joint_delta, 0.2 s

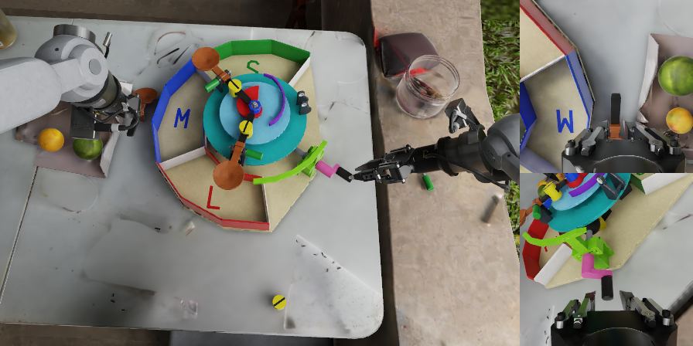R joints -131 -25 73 87 85 -24 -54, 461 -214 59, 5 75 -66, 72 -49 -50, 34. L joints 110 58 -54 -92 21 -34 23, 567 261 71, 26 0 -96, 3 100 0, 22. Camera 122 -27 896, 37 1 -93, 4 -100 0

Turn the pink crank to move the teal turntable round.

R499499500499500501499499 L500500500500500500500499
